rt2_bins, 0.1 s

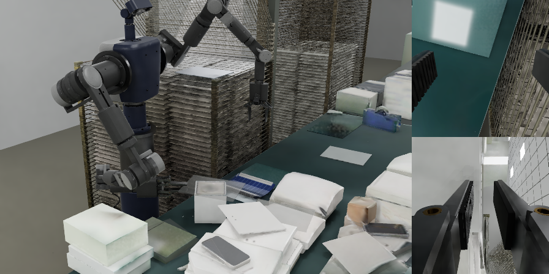R 292 -148 126, 94 34 0, 0 0 100, 18. L 461 408 260, 1 -2 -100, -100 2 -1, 75. Camera 943 -1677 951, -32 88 -34, 94 34 0

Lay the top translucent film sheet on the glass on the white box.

0 125 127 128 128 128 128 189 128 128 128 128 128 128 0
